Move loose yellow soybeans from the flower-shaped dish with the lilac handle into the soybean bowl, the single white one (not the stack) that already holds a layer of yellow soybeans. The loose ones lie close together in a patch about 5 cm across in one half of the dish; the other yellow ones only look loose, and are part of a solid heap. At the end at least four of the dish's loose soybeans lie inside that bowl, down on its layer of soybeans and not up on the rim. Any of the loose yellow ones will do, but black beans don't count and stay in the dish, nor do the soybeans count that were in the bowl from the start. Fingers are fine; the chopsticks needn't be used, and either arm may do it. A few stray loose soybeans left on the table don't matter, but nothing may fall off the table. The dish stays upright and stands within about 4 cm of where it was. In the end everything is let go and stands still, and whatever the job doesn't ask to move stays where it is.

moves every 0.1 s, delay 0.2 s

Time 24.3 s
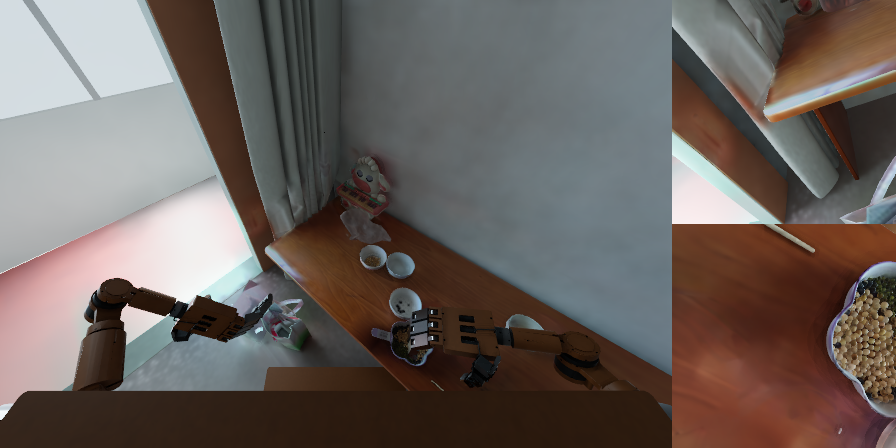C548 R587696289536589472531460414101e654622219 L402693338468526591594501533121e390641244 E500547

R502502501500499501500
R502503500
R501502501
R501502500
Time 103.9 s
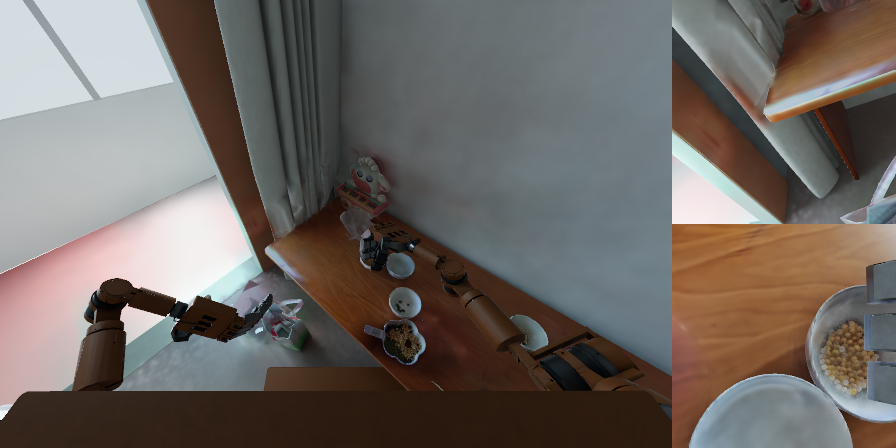C548 R539691372485582445469444423073e609635268 L402693338468526591594501533121e390641244 E500547

R501494498500500500508
R502487496501500500508
R504485494
R505485492
R505491489500498499500
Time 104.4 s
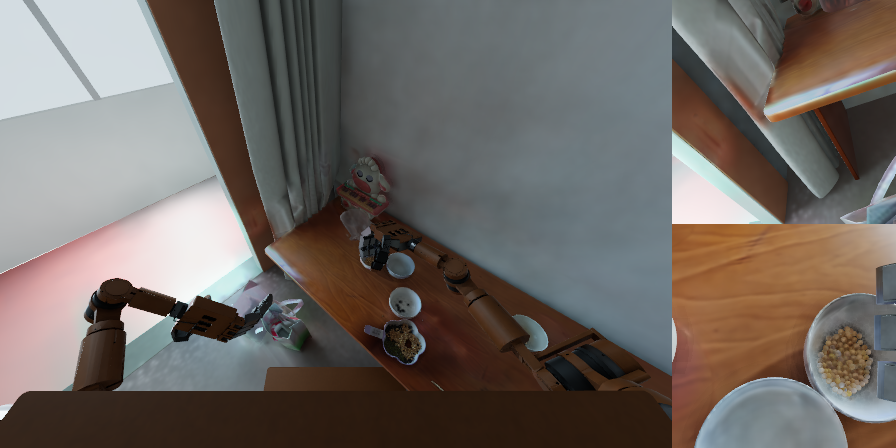C548 R539687371484583446470444423080e612635267 L402693338468526591594501533121e390641244 E500547

R505496487499497499500
R504497487499497500500
R504498486500496500500
R503497486500496501500
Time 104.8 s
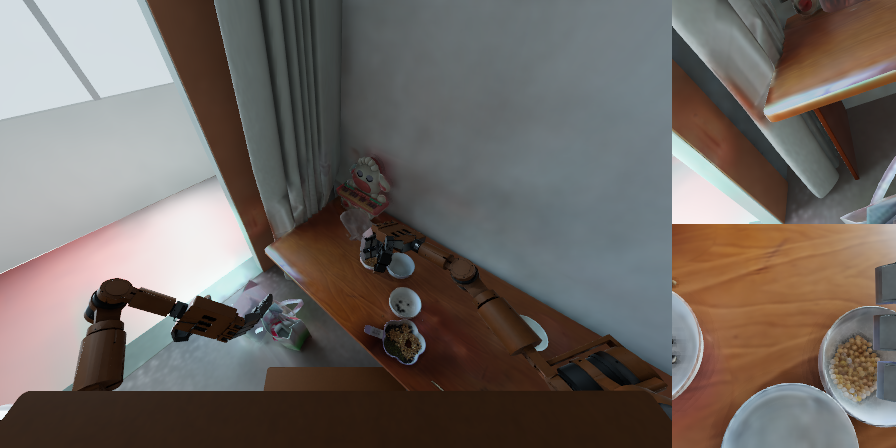C548 R540684366487582445471443423080e616635265 L402693338468526591594501533121e390641244 E500547

R503497486499497501500
R504498487499497501500
R504498487499497500500
R503498486499497500500
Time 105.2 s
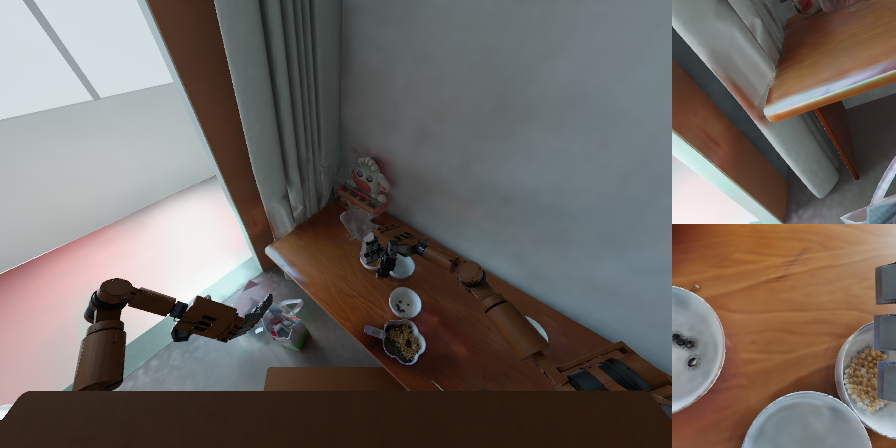C548 R542683360489582443477443421080e620636262 L402693338468526591594501533121e390641244 E500547

R504498486500497500500
R503498486500497501500
R503498486499497501500
R503498489499497500500
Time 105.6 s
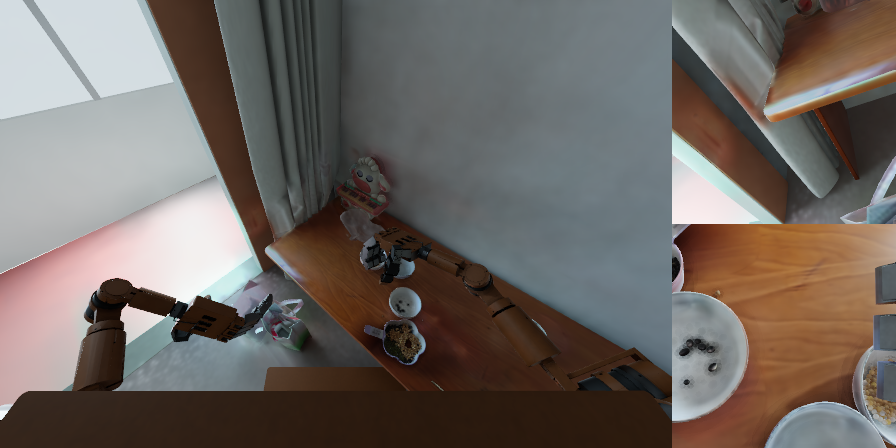C548 R543682354491581443480442421080e623636259 L402693338468526591594501533121e390641244 E500547

R503499489500497500500
R503498487500497501500
R504498486499497501500
R504498486499497500500
